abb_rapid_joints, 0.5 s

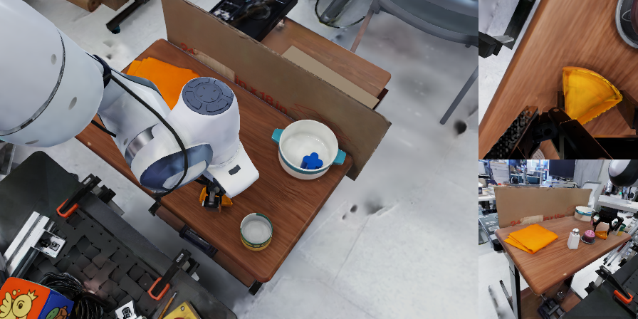R joints 2 27 -9 -132 11 158 39, 509 -75 16, -1 0 -100, 83 56 -1, 58. Camera 300 -309 792, 34 28 -90, 65 -76 0
MoveAbsJ [2.3,27.4,-9.4,-132.3,11.0,158.1,39.4], vmax, fine, tool0;
g_MoveTo 57.8;

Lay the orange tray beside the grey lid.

MoveAbsJ [2.0,27.6,-9.1,-131.9,11.1,158.5,39.3], vmax, fine, tool0;
g_MoveTo 17.7;
